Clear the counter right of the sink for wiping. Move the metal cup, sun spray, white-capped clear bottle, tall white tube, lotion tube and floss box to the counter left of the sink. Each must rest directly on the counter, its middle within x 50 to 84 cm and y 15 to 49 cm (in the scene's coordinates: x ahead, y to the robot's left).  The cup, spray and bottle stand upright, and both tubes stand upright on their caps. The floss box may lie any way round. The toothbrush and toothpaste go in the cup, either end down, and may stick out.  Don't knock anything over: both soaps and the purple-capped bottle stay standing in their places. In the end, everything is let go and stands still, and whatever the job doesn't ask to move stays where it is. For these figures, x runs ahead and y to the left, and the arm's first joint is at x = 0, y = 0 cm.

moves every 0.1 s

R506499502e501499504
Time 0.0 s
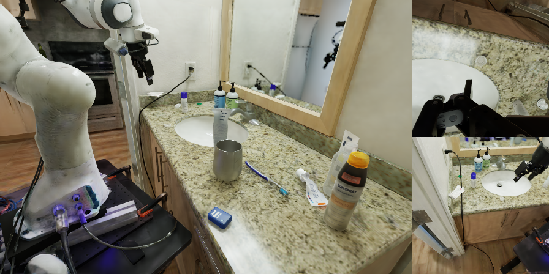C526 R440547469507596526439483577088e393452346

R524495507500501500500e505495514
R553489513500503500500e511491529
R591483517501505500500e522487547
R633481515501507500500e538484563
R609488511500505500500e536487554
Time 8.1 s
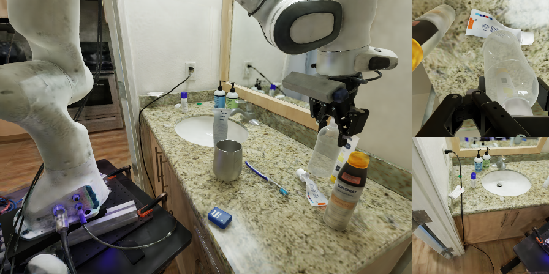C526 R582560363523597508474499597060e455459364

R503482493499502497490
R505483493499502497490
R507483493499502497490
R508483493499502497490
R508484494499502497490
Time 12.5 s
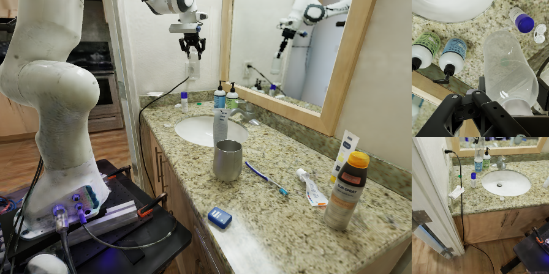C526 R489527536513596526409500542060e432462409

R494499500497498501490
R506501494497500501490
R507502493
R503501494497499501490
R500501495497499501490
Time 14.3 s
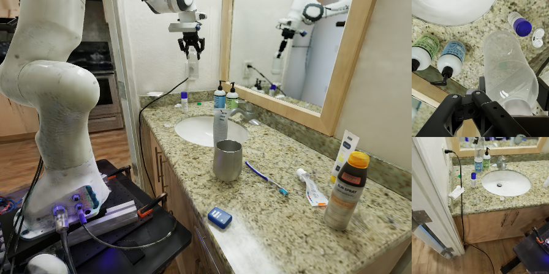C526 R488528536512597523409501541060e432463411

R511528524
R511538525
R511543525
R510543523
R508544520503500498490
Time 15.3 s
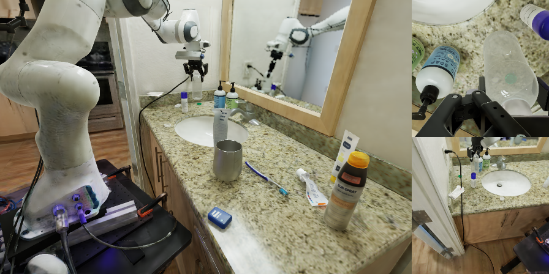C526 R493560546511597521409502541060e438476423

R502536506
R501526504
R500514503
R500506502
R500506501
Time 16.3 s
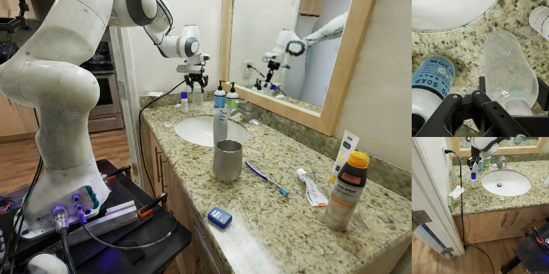C526 R493574548511597522409502541060e439482427

R500512500
R500506500
R499503500
R499502499
R499502499502500499517
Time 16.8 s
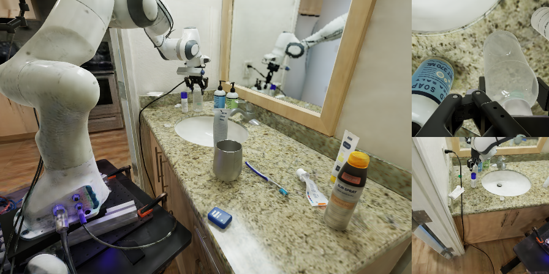C526 R493577548511597522409502541060e440483428

R499502499502500499517
R499502499502500499517
R499503499502500499510
R498504496
R498505495
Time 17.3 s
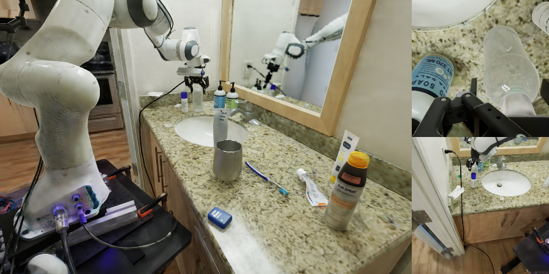C526 R494577549512596524409502541077e440483428

R497503495
R498500495
R498498497
R499498498
hold
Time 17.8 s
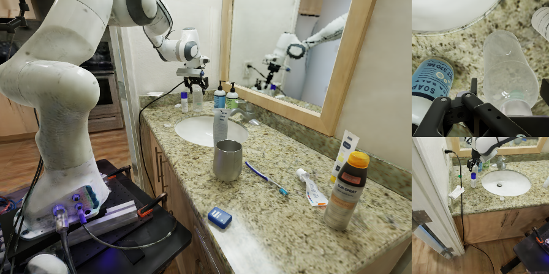C526 R493577547512596524409502541076e439482427

hold
R500493501
R500485501
R500465501
R500449501
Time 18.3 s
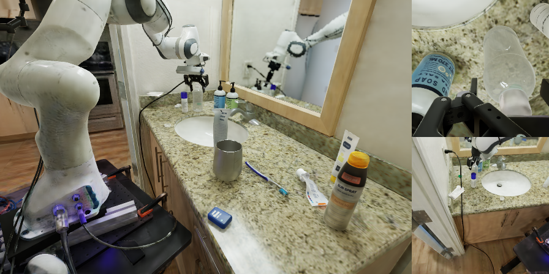C526 R493572548513596525409502541076e439480426

R499437499
R499431499
R499450499497500501500
R499471499497500501500
R499492500497500501486
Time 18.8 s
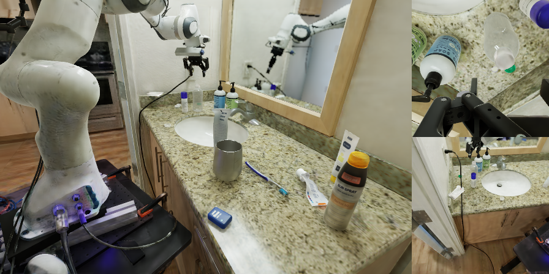C526 R493552547513596526409502541075e437474421

R500502501497500501486
R500505502497500501490
R500504502
R500504503
R500504503
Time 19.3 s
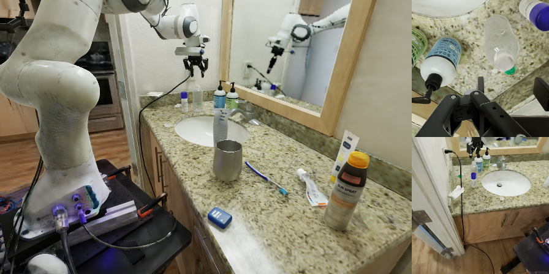C526 R493552546513596524409502541063e437474421

R501503504
R501501505
R502500505
R501499503
R501499501
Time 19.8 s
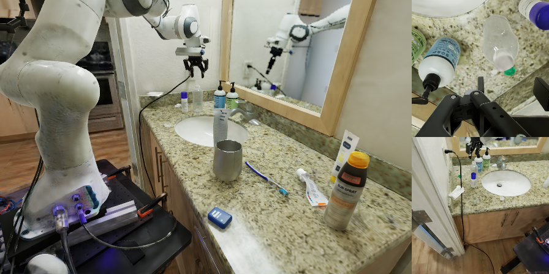C526 R493553548512597523409502540063e437476423

hold
hold
hold
hold
hold
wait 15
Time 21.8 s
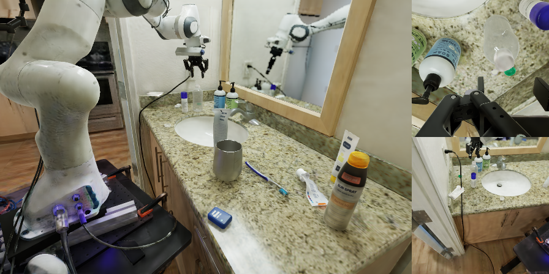C526 R493553548512597523409502540063e437476423

hold
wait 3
R506501497500502500500e502500499
R522503485500505501500e506497494
R546506465500511501500e513492486
R572510440499517503500e521486475
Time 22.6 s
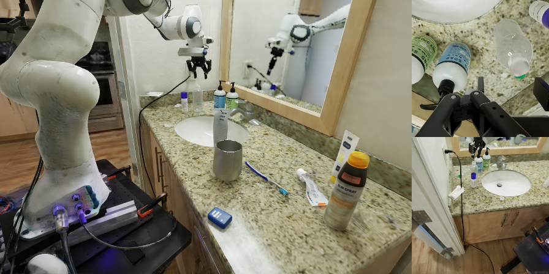C526 R500554542513597521411503546063e439475421

R593514413499524504500e527480464
R606517386500529504500e529476453
R574512413501522503500e519480463
R570514396501525504500e516477456
R566517375501530504500e511474449
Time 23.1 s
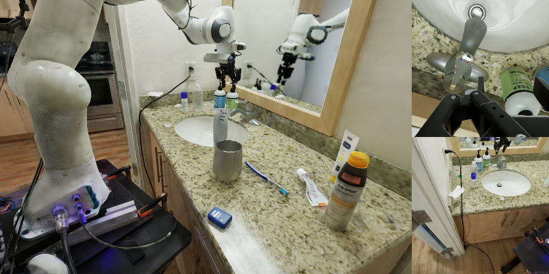C526 R536560503515598512430501572063e448468407

R546514403501524504500e507479460
R549517374501528504500e505476451
R542520349501534504500e499474444
R527515384502527503500e496479456
R519518360502531503500e490477449
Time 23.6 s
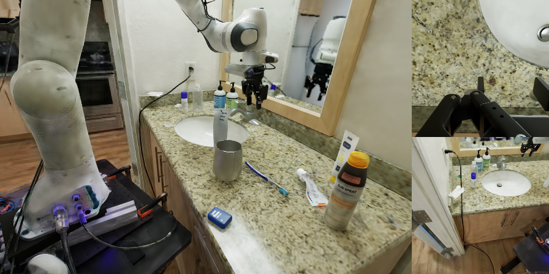C526 R554567455512599505459501591063e451462391

R504521346502536503500e483476447
R497516385503528502500e484481460
R485518368502532502500e477481457
R468519362502535502500e470481458
R472513399502528501500e474485469
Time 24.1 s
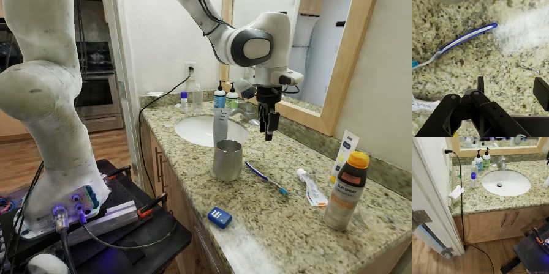C526 R551577396507600500503500600063e445455374

R459515391502530501500e469485470
R447516394502532501500e464486473
R433519391502536501500e459486476
R426519396502535501500e457487480
R426516414502532500500e459489487
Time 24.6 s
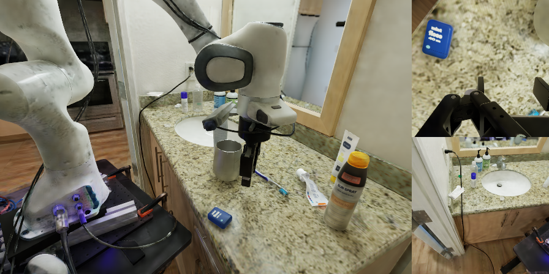C526 R530586356500600499539501592063e435450364

R436512438501528499500e463492493
R451507458501522498500e470494498
R471502476501516498500e479496501
R490497488500509497500e488498502
R503494496500505497500
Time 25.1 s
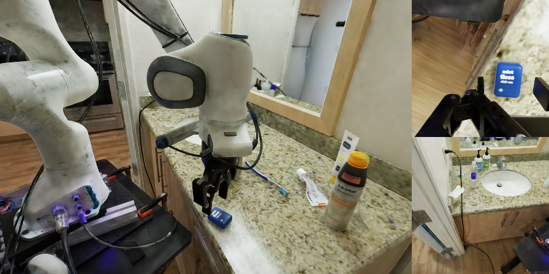C526 R508591338497600500561502579063e425448362

R510494499500503496500
R512494499500502496500
R513495498500502497500
R513495498500502497500
R511495498500502497500
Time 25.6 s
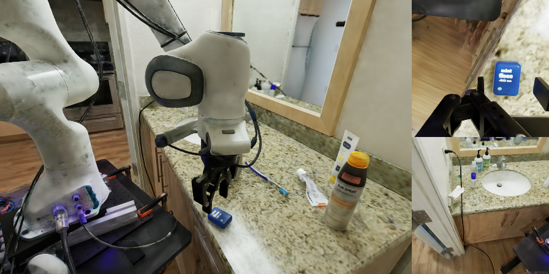C526 R509590338499600500563501578063e424448362

R509496499
R506498499
R504499499
R502500500
hold
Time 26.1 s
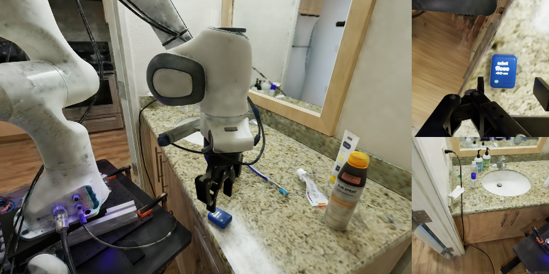C526 R511589338501600500564500577063e424448362

hold
hold
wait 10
R502512499
R503525499
R503531499
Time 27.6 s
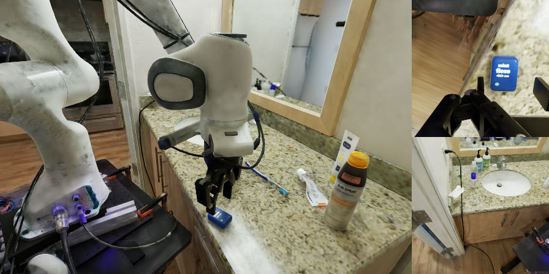C526 R510592338500600500563500577063e427448362

R503533499
R502526499
R503518499
R503510499
R503505499
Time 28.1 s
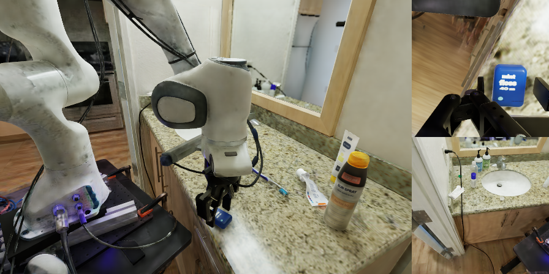C526 R510601338499600500563501577063e435450359

R503502499500500499460
R503500499500500499460
R502500499500500499460
R501500499500500499460
R501500499500500499461
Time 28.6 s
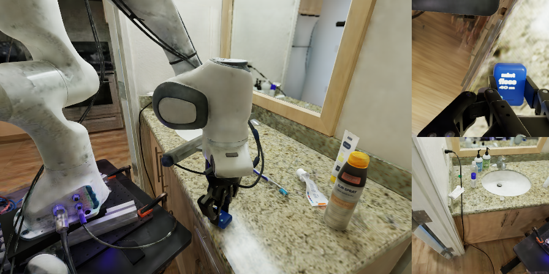C526 R511601338499600500564500577037e435451359

R501500499500500499463
R500500499500499499463
R500500499500499500463
hold
hold
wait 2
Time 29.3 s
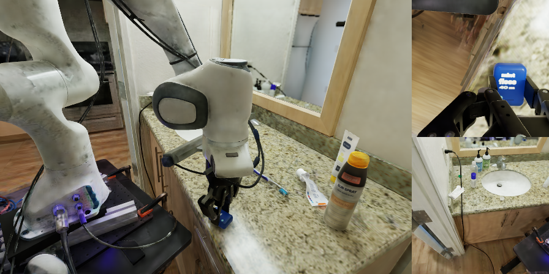C526 R511601338500600500564500577037e435451359

R499493500
R499486500
R499465500
R498443500
R496426500
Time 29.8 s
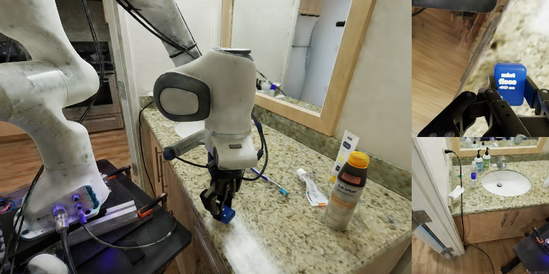C526 R512597337500600500563500577037e432450360

R495416501
R492414501
R490415502
R490440502
R490464502
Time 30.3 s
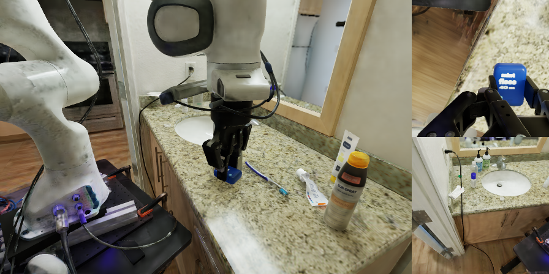C526 R514568337501600500563499577037e411447366

R490485501
R491495501
R492498501
R492498501
R494497500
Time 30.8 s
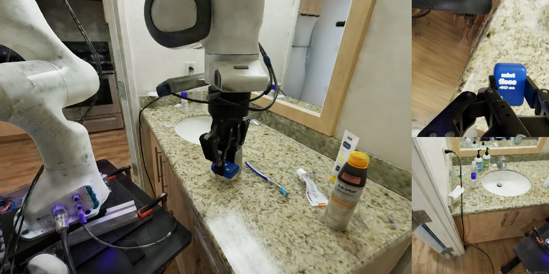C526 R512565338500600500563500578037e408447367

R496497500
R498496499
R499496499
R500497499
hold
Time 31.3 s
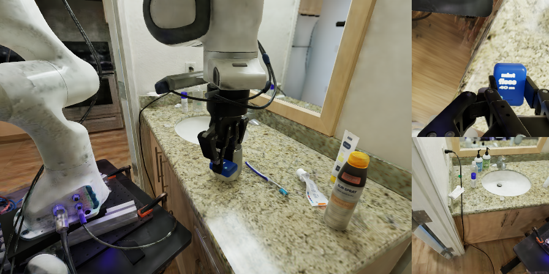C526 R511564338500600500563500578037e407447367

hold
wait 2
R504501504499498500490e503500499
R514502518498492501490e511499498
R530503541496482502490e524499497
R546507572494471503490e540500498
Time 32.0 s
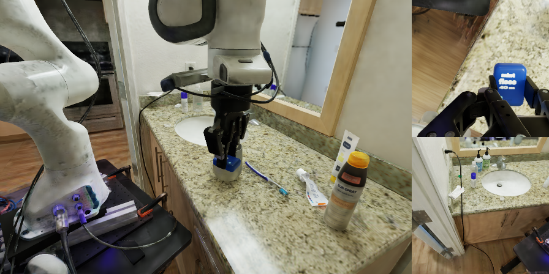C526 R515564344500600499556501583037e409447367

R558512607492460504490e558502501
R560519642492451504490e572506509
R544519610494463504490e560506508
R535524632495459504490e566511518
R521529659495453503490e569517530
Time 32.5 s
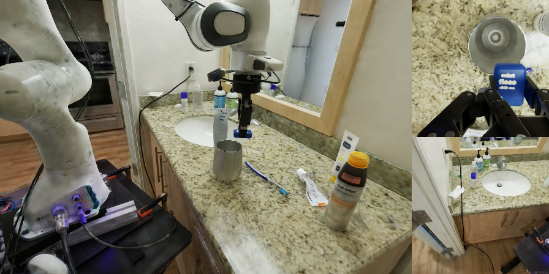C526 R529567384500600491512509599037e424448369

R514524628496462503490e555515526
R492530664497456503490e557522540
R492524611498470502490e541518531
R468529647499461502490e542525545
R475523605499472502490e531520535
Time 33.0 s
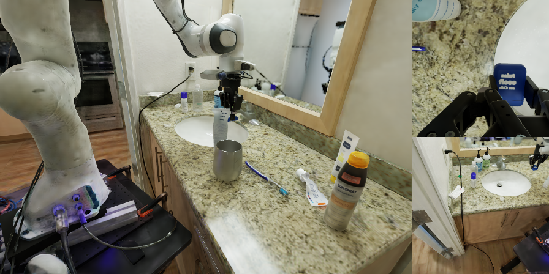C526 R527574437503599489462512592037e440453381

R444528644501462502490e531529550
R457523604501473502490e523523539
R423528634502464503490e521531553
R443523595501474502490e516525540
R409527617502467503490e512533553
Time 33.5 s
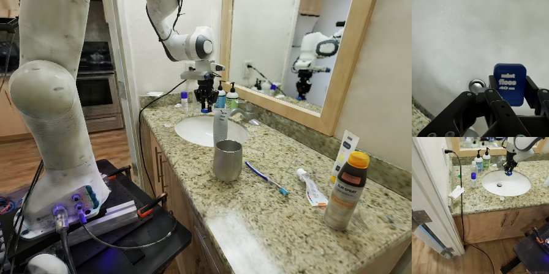C526 R505581482505600492428509568037e446461396

R434522583502477503490e509526539
R404525598503471504490e504533549
R385526599503469504490e498537554
R409522576503476504490e498531543
R403522569503477504490e494532543
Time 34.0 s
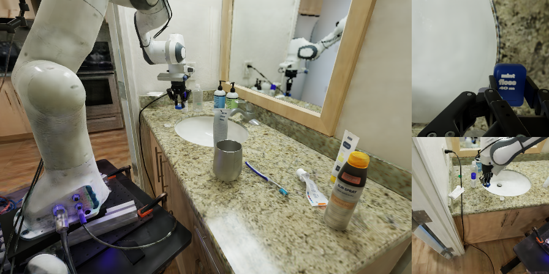C526 R466588518503600498407504536037e445470412

R417519555502481504490e494529536
R435516543502484503490e496525529
R458512528501490502490e498519520
R480509516501495502490
R493507509501497501490
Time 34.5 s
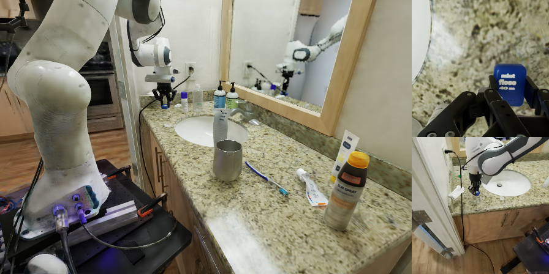C526 R448591529501600500403501522037e443476420

R497505506
R495505505
R493505505
R492505504
R494504503
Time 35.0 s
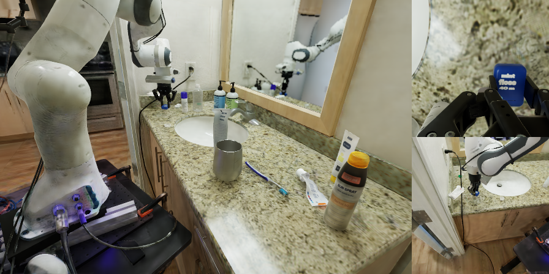C526 R447592530500600500402500521037e443477421

R497502502
hold
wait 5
R499506500
R499512500
R499519500
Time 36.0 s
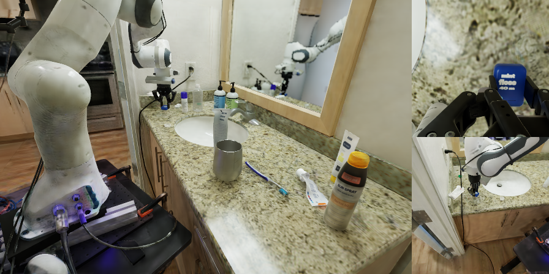C526 R447594530500600500402500520037e444478422

R499524500
R499522501
R500519501
R502513501
R502509501
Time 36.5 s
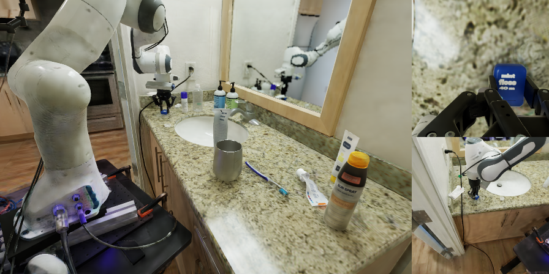C526 R446600530499600499402499519037e445481423

R503505501
R502504501
R502503501501502499519
R502503501501502499519
R502503501501502499519
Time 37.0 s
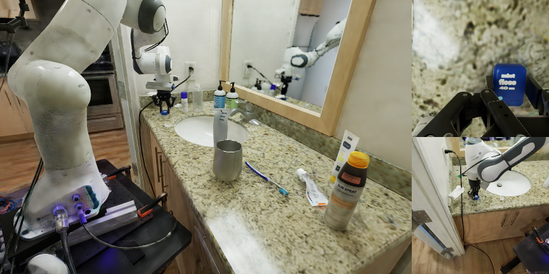C526 R446600530499600500402499519044e446481423

R502503501501502499511
R502503501
R500502500
hold
hold
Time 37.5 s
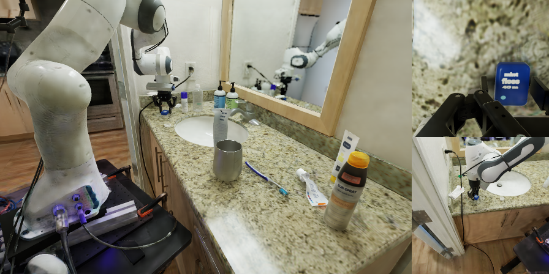C526 R447601531500600501402500521055e445482424

hold
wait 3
R500491498
R500483499
R500460498
R499439498
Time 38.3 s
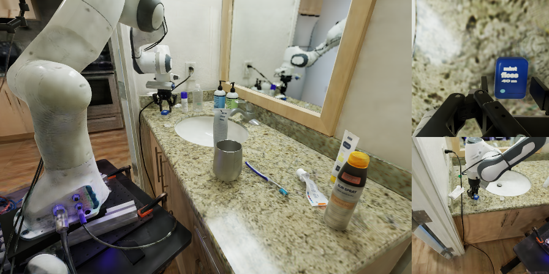C526 R447597532501600502402500522055e444480423

R498445495
R498459492497498501500
R498478491497498501515
R497492491496497502515
R497498491496498503512
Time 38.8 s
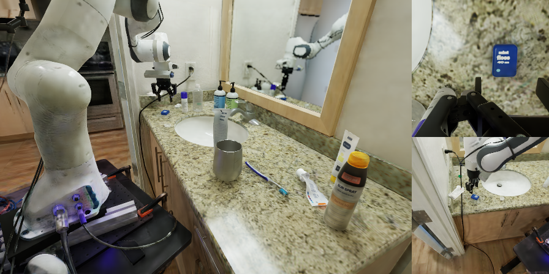C526 R447585532502600503403502523069e442474419

R497499492497498503500
R497498493497498503500
R497498493497497503500
R497497494497498502500
R498497497
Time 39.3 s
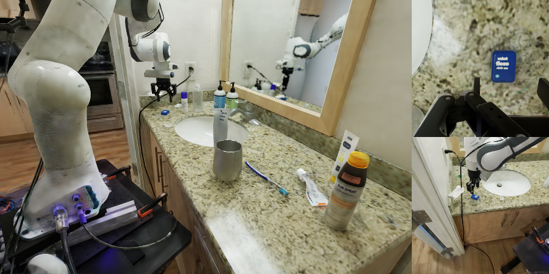C526 R446585530501600500402500522071e442474419

R499498499
R500498501
R501498502
R501499502
R501499502
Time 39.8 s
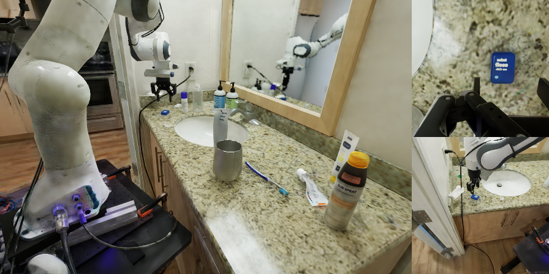C526 R446585530500600500402500521071e443474419

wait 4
R511500498500502500500e503500498
R545498490500507500500e510499493
R596493474499516499500e521497483
R653487449498526498500e532494471
R627487455498521499500e526494475
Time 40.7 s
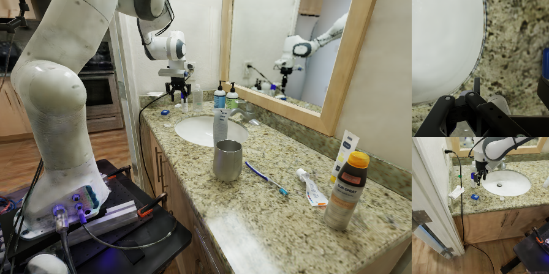C526 R474583522501600498407501537071e448474415

R650481429498527499500e530492466
R595485448498519499500e517493477
R628478413498527498500e520490465
R589483434498520499500e512491475
R627474387498530499500e518489460
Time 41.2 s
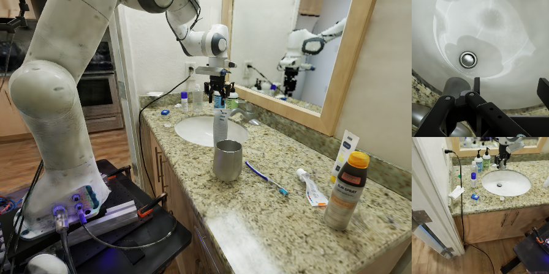C526 R522577495500600496423503564071e458472402

R590480414499522499500e512491470
R617470364499531499500e516489454
R579478400500523499500e509491467
R596468349500531500500e510489453
R562476391500523500500e505492467
